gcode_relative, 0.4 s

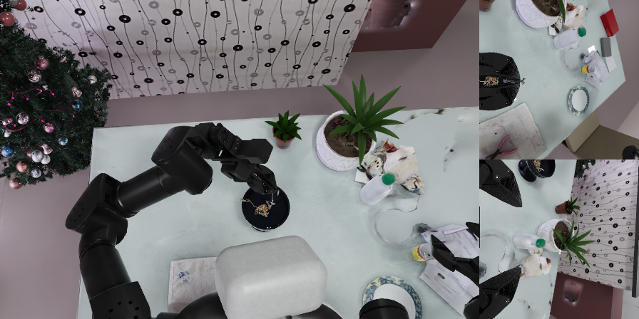R 263 -454 370, 76 29 -59, 34 -94 -2, 92. L 360 -36 330, -23 -63 -75, -94 35 0, 5. Camera 57 34 1291, 37 2 -93, 4 -100 0

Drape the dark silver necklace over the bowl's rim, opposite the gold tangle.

T2 G91 G1 X0.0 Y0.0 Z0.0 A0.0 B0.0 C0.0 S1.4
